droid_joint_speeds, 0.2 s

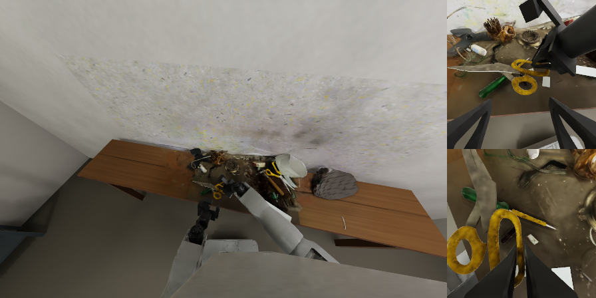R joints -4 -15 40 84 2 -42 19, 471 54 80, 35 44 -83, 78 -62 0, 11. L joints -36 9 -10 -108 0 13 4, 358 131 144, 81 -25 -53, -28 -96 3, 79. Torso joints -100. Base. Camera 159 60 944, 60 0 -80, 0 -100 0

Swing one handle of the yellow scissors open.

[-0.51, -0.24, 0.23, -0.50, 0.06, 0.52, 0.61, 1.00, -0.31, 0.09, 0.09, -0.35, 0.05, 0.07, 0.03, 0.11, 0.000, 0.000, 0.000, 0.00]
